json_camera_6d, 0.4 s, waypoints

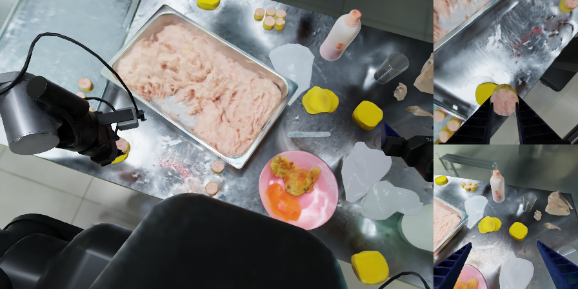R 404 -37 564, 5 -63 78, 100 7 -1, 103. L -243 6 693, 25 19 95, 33 91 -27, 32. Camera 807, 0 -28 -96
{"right": {"position": [0.404, -0.037, 0.564], "rotation": [0.041, -0.776, -0.630, 0.998, 0.065, -0.015], "gripper": 0.103}, "left": {"position": [-0.243, 0.006, 0.693], "rotation": [0.912, -0.378, -0.160, 0.327, 0.905, -0.271], "gripper": 0.032}}

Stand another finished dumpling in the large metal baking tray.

{"right": {"position": [0.404, -0.037, 0.564], "rotation": [0.041, -0.776, -0.630, 0.998, 0.065, -0.015], "gripper": 0.103}, "left": {"position": [-0.301, -0.041, 0.702], "rotation": [0.685, -0.726, -0.059, 0.705, 0.681, -0.199], "gripper": 0.030}}
